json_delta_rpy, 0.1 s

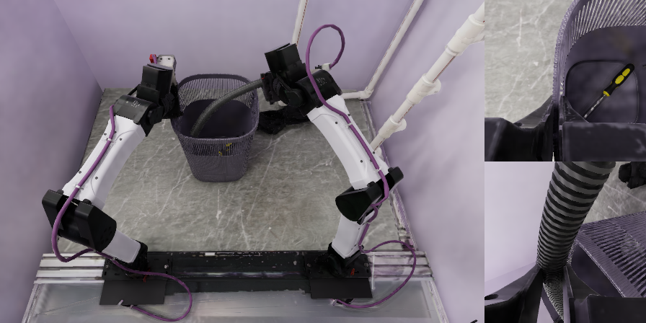R 418 -73 364, 81 0 -58, -56 -25 -79, 20. L 398 193 283, 80 -4 -60, 0 -100 6, 5. Camera -183 19 943, 51 -3 -86, -1 -100 3

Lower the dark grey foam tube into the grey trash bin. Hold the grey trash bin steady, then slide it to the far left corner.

{"right": {"position": {"x": 3.6, "y": 13.1, "z": -6.3}, "rotation": {"roll": -3.3, "pitch": -0.9, "yaw": 1.1}, "grip": 0.00}, "left": {"grip": 0.00}}
